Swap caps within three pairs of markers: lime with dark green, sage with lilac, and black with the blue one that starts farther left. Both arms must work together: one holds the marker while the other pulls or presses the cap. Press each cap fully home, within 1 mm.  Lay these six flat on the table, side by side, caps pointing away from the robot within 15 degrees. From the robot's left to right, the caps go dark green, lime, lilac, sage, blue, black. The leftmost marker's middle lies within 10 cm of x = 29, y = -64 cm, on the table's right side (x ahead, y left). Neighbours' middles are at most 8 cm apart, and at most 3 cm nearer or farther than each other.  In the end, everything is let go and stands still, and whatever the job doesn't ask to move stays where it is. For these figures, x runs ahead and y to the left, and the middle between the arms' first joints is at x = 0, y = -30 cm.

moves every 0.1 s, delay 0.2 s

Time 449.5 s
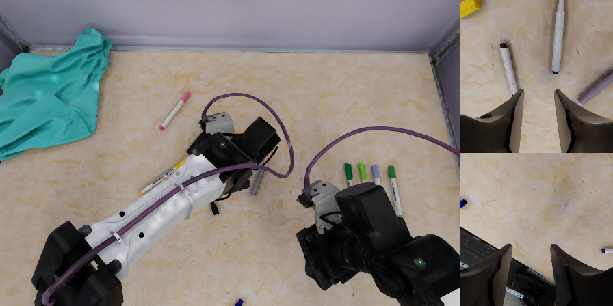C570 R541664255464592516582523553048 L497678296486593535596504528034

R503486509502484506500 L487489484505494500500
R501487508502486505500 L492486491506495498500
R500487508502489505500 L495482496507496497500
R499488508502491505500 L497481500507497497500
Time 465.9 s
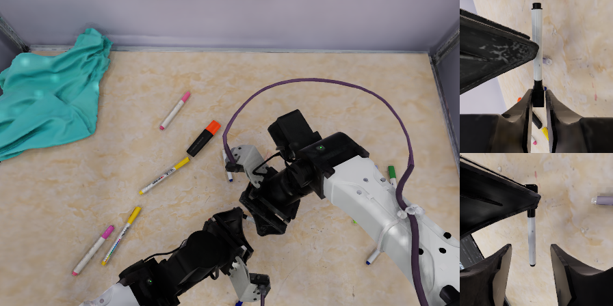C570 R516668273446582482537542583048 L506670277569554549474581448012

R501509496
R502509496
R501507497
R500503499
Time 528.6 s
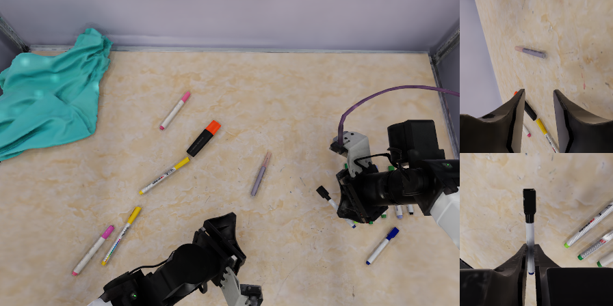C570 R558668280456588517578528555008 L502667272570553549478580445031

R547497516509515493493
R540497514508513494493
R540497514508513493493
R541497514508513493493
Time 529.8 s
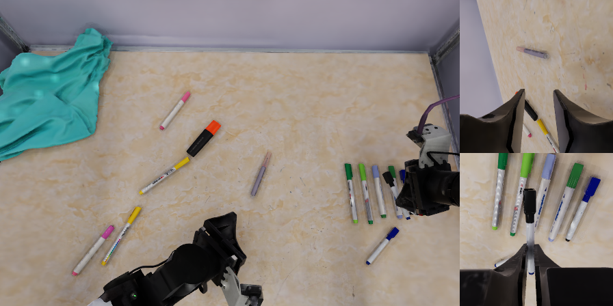C570 R590670287478590537596513525008 L502667272570552549478581445031

R551510521506517491493
R554516521507518490493
R553521520507517490493
R541514519507513492493
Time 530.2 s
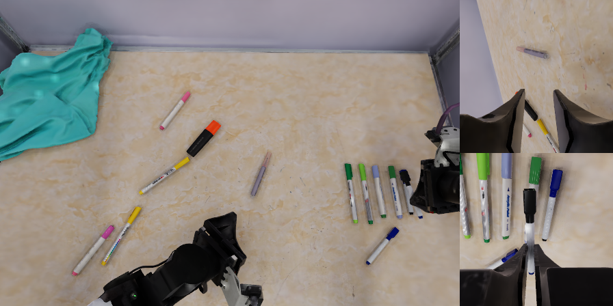C570 R600674288487591538599509514008 L502667272570552549478581445031

R530516515506510493493
R520519511505507495493
R515521508505506496493
R513523505504505497493
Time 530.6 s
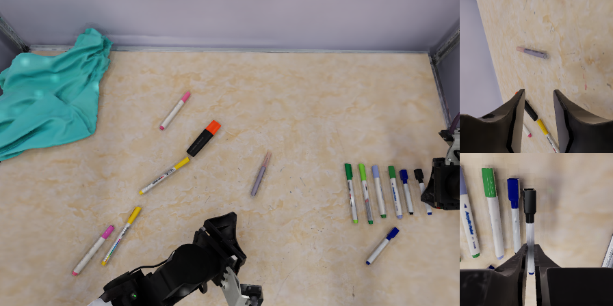C570 R609680292495591541600504504008 L502667272570552549478581445031

R513517505504505497493
R513511507504504496493
R513506507505504496493
R512505504504504497493
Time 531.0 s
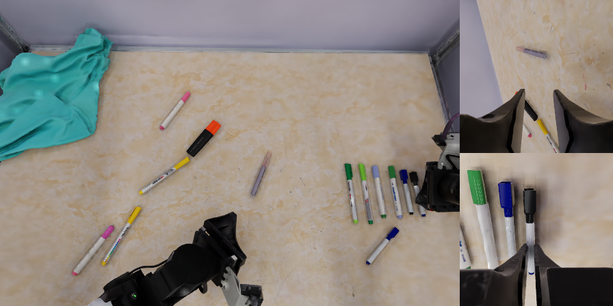C570 R609686292495591541600504504008 L502667272570552549478581445031

R511504502503504497493
R510504501502504498493
R510503501502504498519
R510502501502504498519
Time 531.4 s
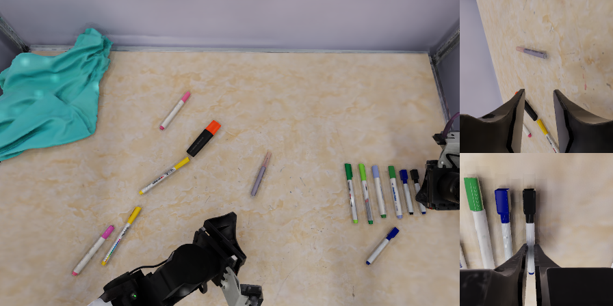C570 R610687293496590543600502504008 L502667272570552549478581445031

R509500500501504498517
R506497501501503498500
R504491501
R503485501
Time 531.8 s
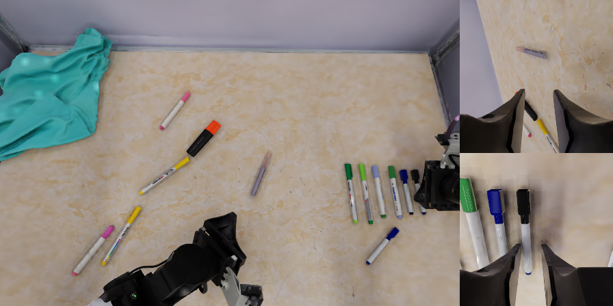C570 R611687293498590544600501502026 L502667272570552549478581445031

R503470501
R502458501
R503456503
R504452506504501498500
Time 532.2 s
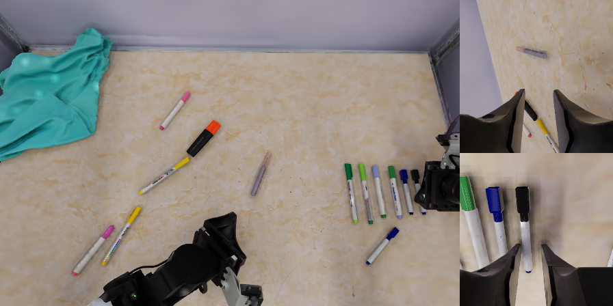C570 R611686292498591542600502501026 L502667272570552549478581445031

R503456504503501498500
R502460502
R502462502
R502465502503501499500
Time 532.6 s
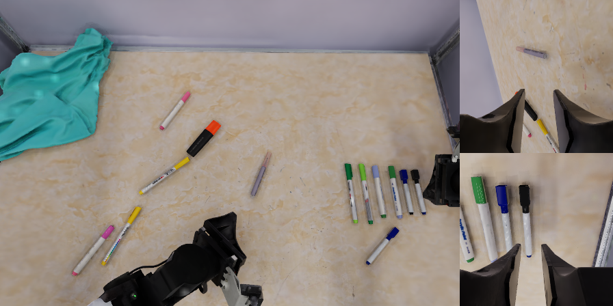C570 R611677293498590543600502501026 L502667272570552549478581445031

R502468502503501498500
R503470502503501498500
R503470503504501498500
R504470504504501498500
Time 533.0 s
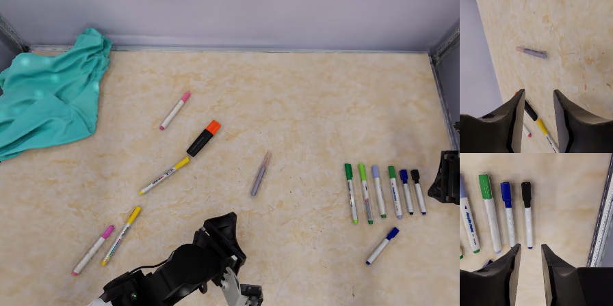C570 R611673293498591542600502501026 L502667272570552549478581445031

R504469504504501498500
R504470505504501498500
R504473504505501497500
R503477503504501498500
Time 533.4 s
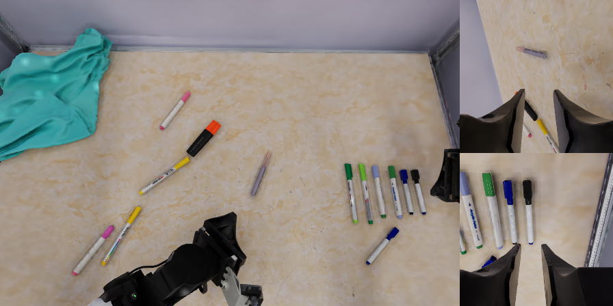C570 R611670293497591541600503501026 L502667272570552549478581445031

R503479503504501498500
R503480503504501498500
R504480504505501497500
R504481505505501497500
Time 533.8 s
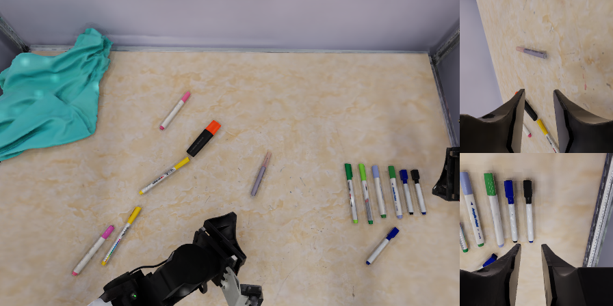C570 R611669292497591541600503501026 L502667272570552549478581445031

R503486504504501498500
R503493502
R501501500
R500504499
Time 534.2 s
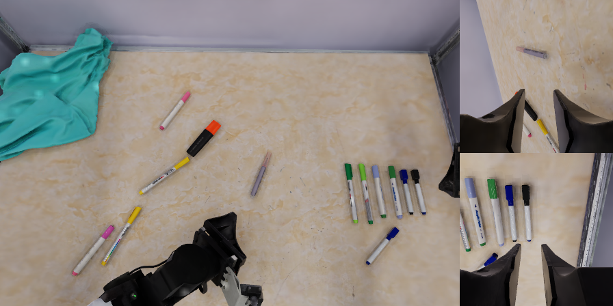C570 R612663294500589546600500501026 L502667272570552549478581445031

R499504499
R499504500
R499504500
R499504500
R499504500
R499504500
R499504500
R499504500
R499504500
R499503500
R499503500
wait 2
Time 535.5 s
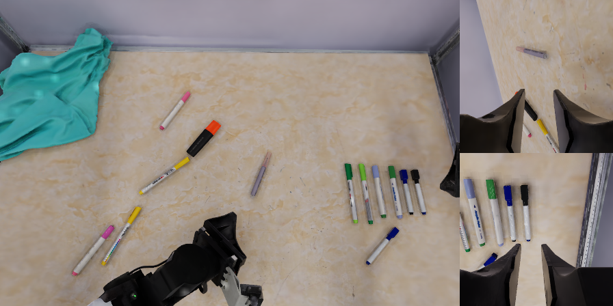C570 R612663294500589545600500500026 L502667272570552549478581445031

hold
hold
hold
hold
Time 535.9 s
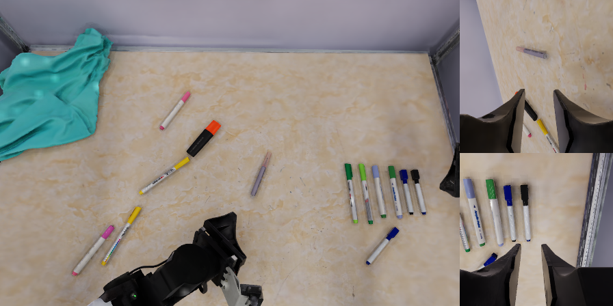C570 R612664294500589545600500500026 L502667272570552549478581445031

hold
hold
hold
hold
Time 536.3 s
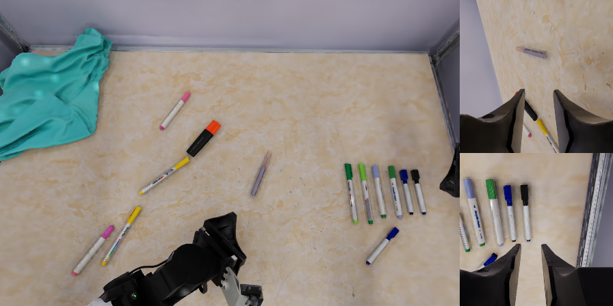C570 R612664294500589545600500500026 L502667272570552549478581445031

done
